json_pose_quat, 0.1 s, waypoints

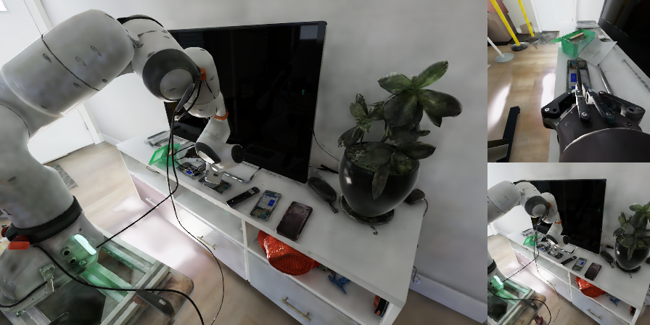R 551 77 38, 19 82 -53, 97 -23 -1, 10. Camera -95 -589 631, 72 44 -54, 48 -87 -8
{"arm": {"position": [0.551, 0.077, 0.038], "rotation": [0.303, -0.687, -0.543, -0.377], "gripper": 0.010}}

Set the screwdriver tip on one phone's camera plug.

{"arm": {"position": [0.554, 0.082, 0.025], "rotation": [0.303, -0.688, -0.540, -0.378], "gripper": 0.000}}
